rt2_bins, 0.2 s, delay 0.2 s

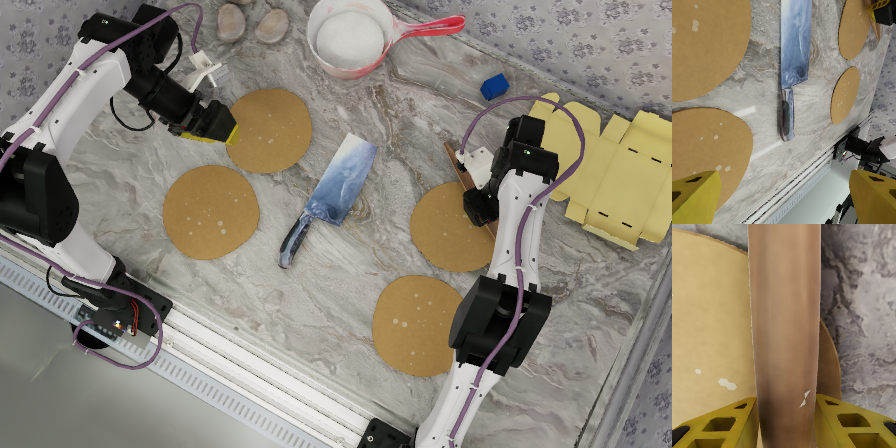R 458 -215 23, -2 -1 -100, 83 -55 -1, 27. L 311 237 162, 2 -72 -70, 3 -70 72, 70. Camera 104 -94 1062, 18 10 -98, 48 -88 0

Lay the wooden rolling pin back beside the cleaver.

0 119 137 144 127 129 106 209 128 128 128 128 128 128 62
